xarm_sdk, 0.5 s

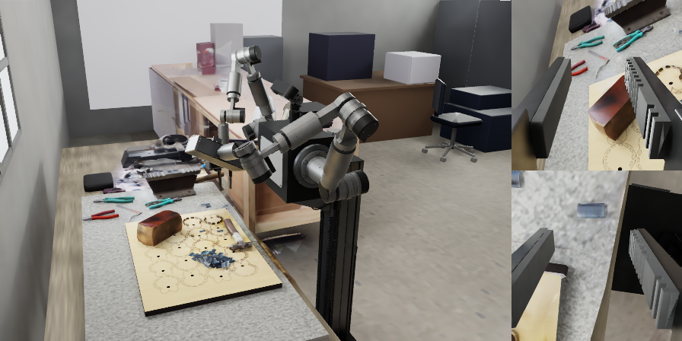R 279 -257 91, -1 0 -100, -99 -16 1, 39. L 490 200 388, 16 -92 -35, -88 2 -47, 28. Base. Head 0 52. Camera 793 1514 835, -32 -88 -34, -94 35 0
right.set_servo_cartesian([278.9, -256.6, 90.7, 179.5, 0.2, -80.7])
right.set_gripper_position(359)
left.set_servo_cartesian([490.0, 200.1, 388.0, -126.5, -54.3, -139.0])
left.set_gripper_position(255)
base.move(0.0, 0.0, 0.0)
head.move(0.0, 51.5)

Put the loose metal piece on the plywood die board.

right.set_servo_cartesian([280.6, -255.3, 64.8, 179.8, 0.5, -80.7])
right.set_gripper_position(362)
left.set_servo_cartesian([490.1, 200.1, 387.9, -126.6, -54.4, -138.9])
left.set_gripper_position(241)
head.move(0.0, 51.4)
